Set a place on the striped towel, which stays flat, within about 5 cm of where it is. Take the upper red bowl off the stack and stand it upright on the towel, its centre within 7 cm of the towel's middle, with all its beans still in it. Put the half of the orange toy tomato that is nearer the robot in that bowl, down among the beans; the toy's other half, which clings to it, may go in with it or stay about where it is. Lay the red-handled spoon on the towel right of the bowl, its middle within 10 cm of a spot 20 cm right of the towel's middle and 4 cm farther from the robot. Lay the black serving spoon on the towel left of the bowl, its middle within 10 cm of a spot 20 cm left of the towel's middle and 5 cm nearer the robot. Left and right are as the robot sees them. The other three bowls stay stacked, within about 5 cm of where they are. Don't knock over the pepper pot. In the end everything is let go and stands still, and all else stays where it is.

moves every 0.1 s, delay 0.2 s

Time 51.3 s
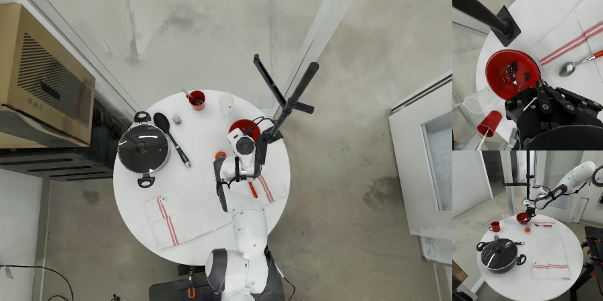C578 R516837324503598518484518403002e507722207

R499469490
R498466488
R498467486
R497469484
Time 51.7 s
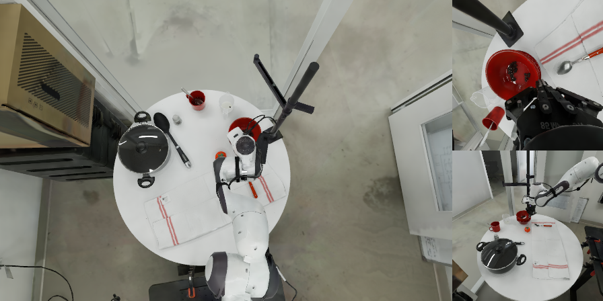C578 R516829324503598519484519403002e508716205

R497479486497501501498
R497488488497501501498
R498495490497501501498
R498499492497501502498
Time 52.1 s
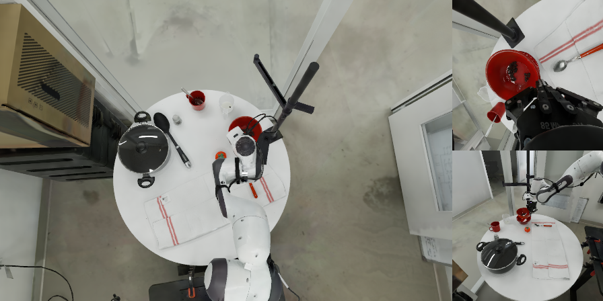C578 R516821323504598520484520403002e508710202

R498500495497501502498
R498499496497501502498
R498498498
R498498500
